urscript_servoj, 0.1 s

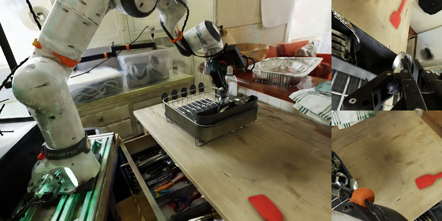R joints 17 40 20 -87 -50 79 -93, 558 134 201, -10 -82 -56, -58 -41 71, 9. Camera 280 -544 499, 6 90 -44, 99 -11 -9
servoj([0.2890, 0.6989, 0.3436, -1.5155, -0.8675, 1.3747, -1.6190])
rq_move(227)

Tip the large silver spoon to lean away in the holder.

servoj([0.2888, 0.7020, 0.3435, -1.5126, -0.8646, 1.3744, -1.6203])
rq_move(254)
